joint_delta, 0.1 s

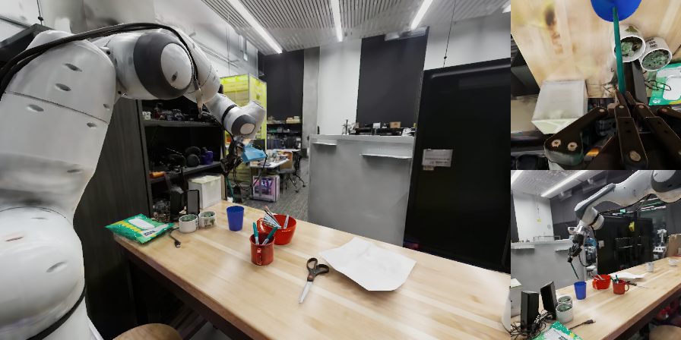R joints -8 19 18 -95 28 116 -92, 651 205 251, 0 52 -85, -100 4 2, 5. Camera -35 -407 447, 82 54 -19, 55 -84 -1

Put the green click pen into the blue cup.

R510501506508477482487495
